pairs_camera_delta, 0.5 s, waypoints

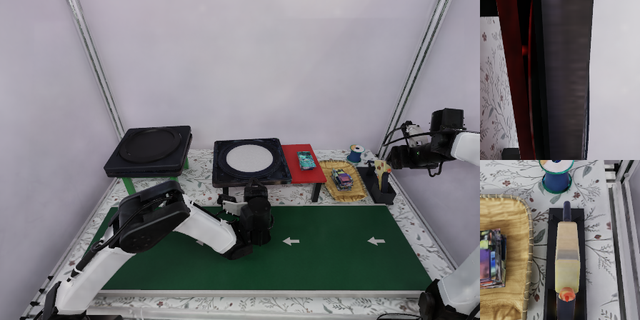R 508 2 777, 2 15 99, 100 0 -2, 64. L 42 82 770, -5 -61 79, -1 -79 -61, 41. Camera 667, -2 -80 -60

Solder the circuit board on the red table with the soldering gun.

R: position x=+9 y=+25 z=+82 rotation rx=-0.2 ry=+2.1 rz=+1.1 grip=-1 | L: position x=+0 y=+0 z=+0 rotation rx=+0.0 ry=-0.1 rz=-0.1 grip=+1
